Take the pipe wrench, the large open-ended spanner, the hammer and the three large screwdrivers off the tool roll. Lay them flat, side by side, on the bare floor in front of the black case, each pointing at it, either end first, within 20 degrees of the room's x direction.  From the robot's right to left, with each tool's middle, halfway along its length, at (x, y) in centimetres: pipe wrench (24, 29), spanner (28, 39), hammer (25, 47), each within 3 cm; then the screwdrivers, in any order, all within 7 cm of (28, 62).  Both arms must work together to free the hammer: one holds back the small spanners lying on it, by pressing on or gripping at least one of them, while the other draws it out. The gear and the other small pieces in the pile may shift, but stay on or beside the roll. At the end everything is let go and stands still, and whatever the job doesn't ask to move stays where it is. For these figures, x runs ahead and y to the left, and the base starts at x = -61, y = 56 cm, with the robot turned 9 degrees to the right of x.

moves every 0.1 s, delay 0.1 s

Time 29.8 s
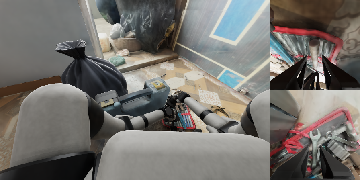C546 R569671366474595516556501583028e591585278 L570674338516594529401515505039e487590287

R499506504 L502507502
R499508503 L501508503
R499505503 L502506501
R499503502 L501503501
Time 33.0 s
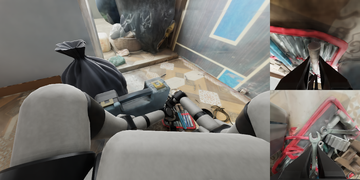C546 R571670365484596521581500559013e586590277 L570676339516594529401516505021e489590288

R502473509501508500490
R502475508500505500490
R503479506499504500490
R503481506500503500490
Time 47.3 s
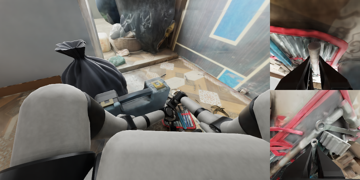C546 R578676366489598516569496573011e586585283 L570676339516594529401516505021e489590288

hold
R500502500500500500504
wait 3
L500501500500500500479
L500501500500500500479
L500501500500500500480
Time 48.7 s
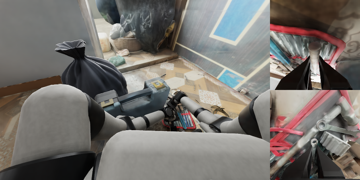C546 R577676366489598516569496572011e586585283 L569674338514594530401516497021e487592286

L496478501501489497490
L493475501502489497490
L491474501505489499490
L489476501508489501490
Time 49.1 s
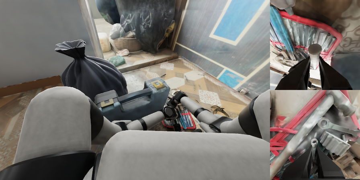C546 R577676366489598516569496572011e586585283 L567664339513593535404520482021e482595281

L494472500512491501490
L498468500515492502490
L499468501515493502490
L498469504514493501490e495496505
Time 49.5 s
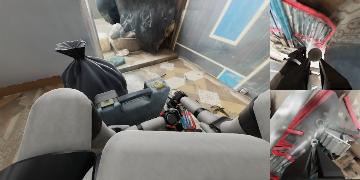C546 R577676366489598516569496572011e586585283 L564653338505585552406521474021e478597278

L498475504511494501490e496493510
L498480506509496501490
L499488506506498501490
L501493503503500500490
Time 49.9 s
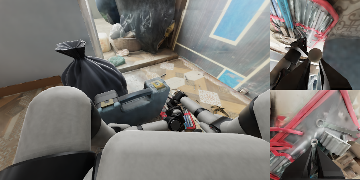C546 R577676366489598516569496572011e586585283 L563647339500580561407522470021e477596279

L503495501
L502495503
L502494503
L502494503
L502495502
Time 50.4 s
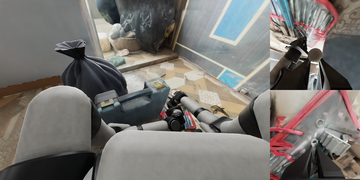C546 R577676366489598516569496572011e586585283 L563646339500579561407523471021e477596279

L501498501
hold
hold
hold
hold
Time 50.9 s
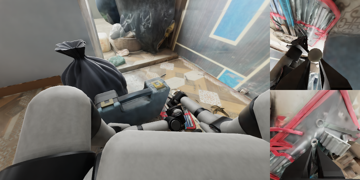C546 R577676366489598516569496572011e586585283 L563646339500579562407523471021e477596280

hold
R500500500500500500514
R500501499500500500509
R500501500500500500505
hold
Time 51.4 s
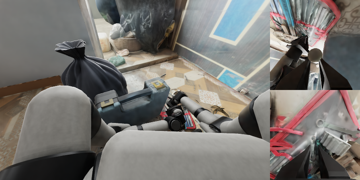C546 R577676366489598516569496572020e586585283 L563646340500579562407523471021e477596280

hold
hold
R501491498
R502481497
R506473496500504501500
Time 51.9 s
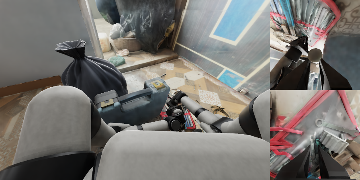C546 R578672367490598518569494572020e588585281 L563646340500579562407523471021e477596280

R508473492499508501500
R510475492500512501500
R514480493501516501500
R519487491501518501509
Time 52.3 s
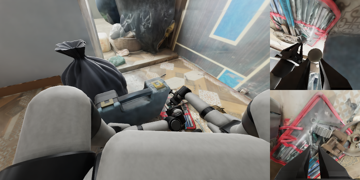C546 R583660366493598521580493559020e593585277 L563646340500579562407523471021e477596280

R520493488501518502509
R522499485500518502506
R522502484500518501500
R522502485501518502500
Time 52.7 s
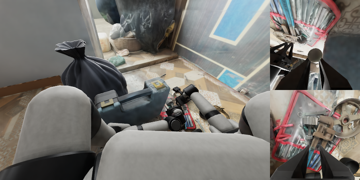C546 R594656361499597524593492535028e593589272 L563646340500579562407523471021e477596280

R516501487501516503500
R508503490500510502500
R504504493500508502500
R507504494501510503500
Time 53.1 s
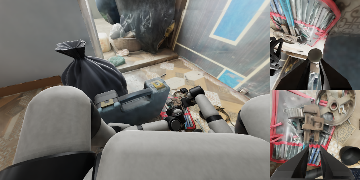C546 R600656358502597526598493518028e590593268 L563646340500579562407523471021e477596280

R510504494501510502500
R501504495500505502500
R495507499
R497508501
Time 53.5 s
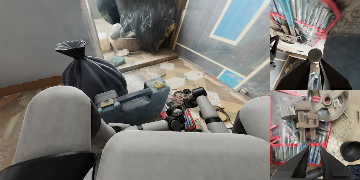C546 R604657356504596527599494509028e588595267 L563646340500579562407523471021e477596280

R498509502
R499510501
R498509502
R499508503
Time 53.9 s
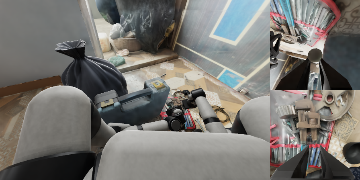C546 R603661356503596526599495509028e587595268 L563646340500579562407523471021e477596280

R500506502
R500503501
hold
hold
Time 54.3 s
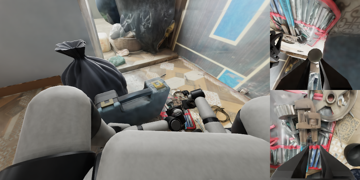C546 R603662357502596526599495509028e586595269 L563646340500579562407523471021e477596280

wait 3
R500506503
R499510505
R498512505
R497511505 Le498493511
R498512505 Le498491514
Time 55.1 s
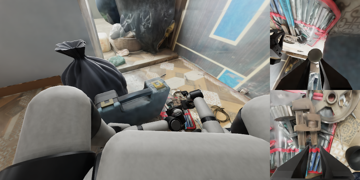C546 R603666359503596526599495509028e584595271 L564644339501578562407524471021e477595280

R499513505 L498503502
R499514504 L497505500
R499513504 L498505499
R499513504 L499503500
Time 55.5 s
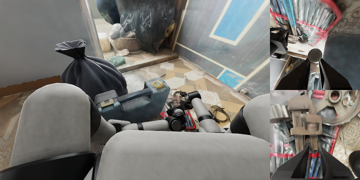C546 R603671360503596526599495509028e582595274 L564645339501578562407524472021e476593283

R499513504 L499502500e499492510
R500507503 Le499493510
R499502502
R500500502500500500472
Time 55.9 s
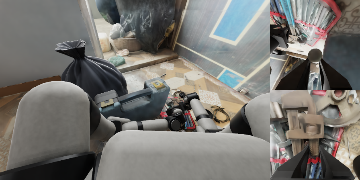C546 R603674361503596526599495509028e581594276 L564645340501579562407524471021e476592285

R500500501500500500472
R499501500500500500477
R499501500500500500477
R499501500500500500477
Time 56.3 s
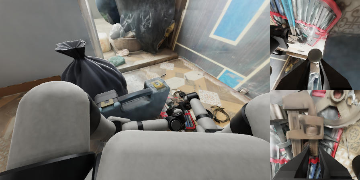C546 R603674361503596526599495509023e581594276 L564645340501578562407524471021e476592285

R499493499
R499484499
R500478500 L504492497499502500490
R503472505 L507484495498503500490
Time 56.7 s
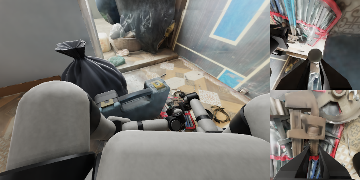C546 R603672358504597523600494508022e582595274 L563645339500579561407523471021e476591286

R504463506501501501490 L511474494498505500490
R506459503499503502490 L512471494497506500490e499489514
R509457501498503503490 L512477494497506501490e500489513
R510457503499503502490 L510482497498505501490
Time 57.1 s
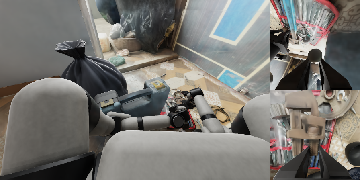C546 R605660356502598519600497504022e586593273 L567636337503582557405520476021e476588289

R510461504500503501490 L509486496498505500490
R505474506 L506491498499503499490
R505477504500501502490 L508491498498504500490
R505474502499502503490 L511489497496506501490
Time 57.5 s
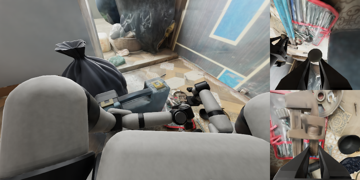C546 R608652354501599516600499500022e591589273 L570633335505583555403518482021e477586292

R504476506 L513486497496507500490
R507483509503500498490 L511487501498505499490e503489511
R506491505 L508491501498504500490e503489511
R502493504 L505494502
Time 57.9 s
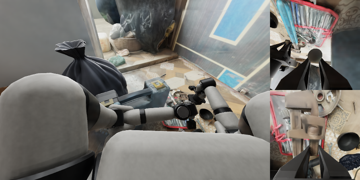C546 R608648354499599515600501499022e595587274 L574628334509586550402517488021e478583294

R502492506 L505497499499503500490
R502491507 L505498498498504501490
R502492506 L506497499497504501490
R501495504 L505496500498503500490e502491508
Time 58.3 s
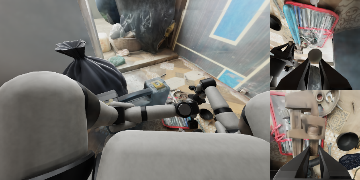C546 R608647355500599516600500499022e595586274 L576627332510588547401515493021e479581296

R501498502 L502497503e500492507
L500498504
hold
hold
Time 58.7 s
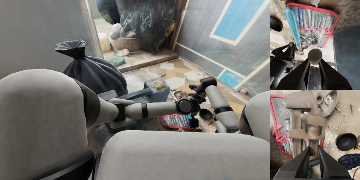C546 R609646355500599517600500499022e595586274 L576626333510588547401515493021e480579298

hold
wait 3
B496499500
B491499500
B486500500
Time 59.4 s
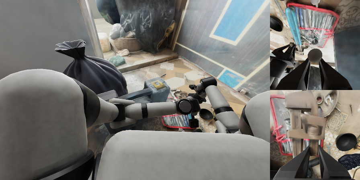C546 R609646356500599517600500499022e595586273 L577626333510588547401515493021e479579297

B483500500
R500502499 B481500500
R500502499 B481500500
B480500500
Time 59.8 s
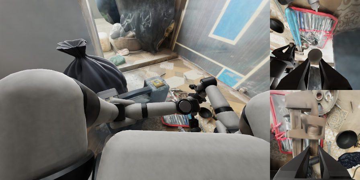C546 R609646356500599517600500499022e595586274 L577626333511588547401515493021e479579298

R500502499 B480500500
R500502499 B480501500
B480501500
B481501500
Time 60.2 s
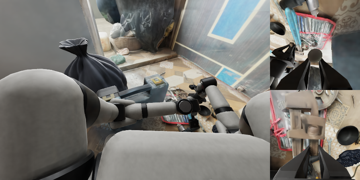C546 R609646355500599517600500499022e595586274 L577626333511588547401515493021e480579298

B481500500
B481500500
B481500500
B480500500
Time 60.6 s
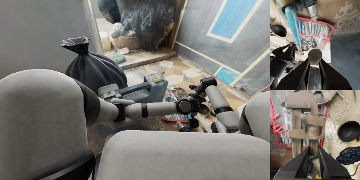C546 R609646355500599517600500499022e595586274 L577626333511588547401515493021e479579298

B480501500
B480501500
B480501500
B481500500
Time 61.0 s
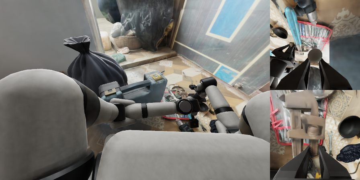C546 R609646355500599517600500499022e595586274 L577626333511588547401515493021e480579298

B481500500
B481500500
B480500500
B480501500
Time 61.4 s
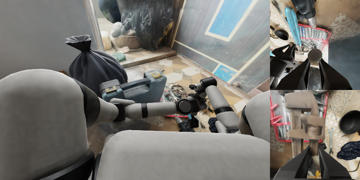C546 R609646355500599517600500499022e595586274 L577626333511588547401515493021e479579298

B480501500
B480501500
B481500500
B481500500
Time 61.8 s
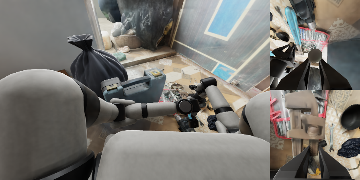C546 R609646355500599517600500499022e595586274 L577626333511588547401515493021e479579298

B481500500
B481500500
B480501500
B480501500
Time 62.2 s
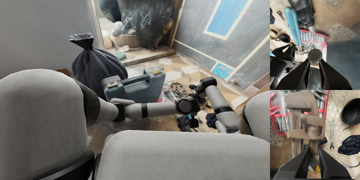C546 R609646355500599517600500499022e595586274 L577626333511588547401515493021e479579298

B480501500
B480500500
B481500500
B481500500
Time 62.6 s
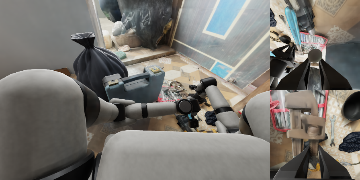C546 R609646355500599517600500499022e595586274 L577626333511588547401515493021e479579298

B481500500
B481501500
B480501500
B480501500
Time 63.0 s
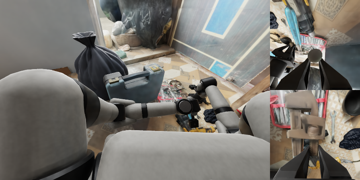C546 R609646355500599517600500499022e595586274 L577626333511588547401515493021e480579298

B480500500
B480500500
B481500500
B481500500
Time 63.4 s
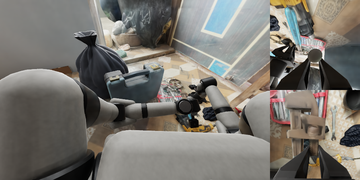C546 R609646355500599517600500499022e595586274 L577626333511588547401515493021e479579298

B481501500
B481501500
B480501500
B484496506
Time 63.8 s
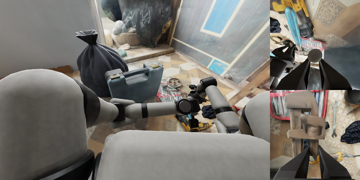C546 R609646355500599517600500499022e596586274 L577626333511588547401515493021e480579298

B487492512
B491488517
B493485517
B494484519
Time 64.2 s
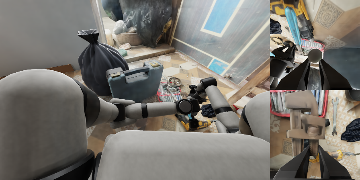C546 R609646355500599517600500499022e595586274 L577626333511588546401515493021e480579298

B494484519
B494484519
B494484519
B493483519
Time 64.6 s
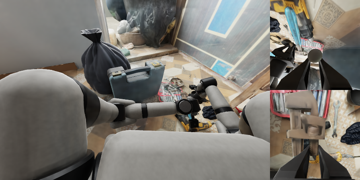C546 R609646355500599517600500499022e595586274 L577626333511588546401515493021e480579298

B493483519
B493483519
B494483519
B494484519
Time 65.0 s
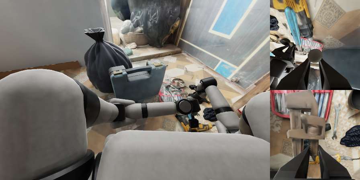C546 R609646355500599517600500499022e595586274 L577626333511588546401515493021e479579298

B494484519
B494484519
B494484519
B494484519
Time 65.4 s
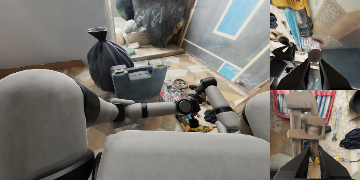C546 R609646355500599517600500499022e595586274 L577626333511588546401515493021e479579298

B493484519
B493484519
B493484519
B494483519
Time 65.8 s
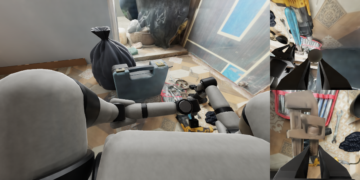C546 R609646355500599517600500499022e595586274 L577626333511588546401515493021e480579298

B494483519
B494483519
B494484519
B494484519
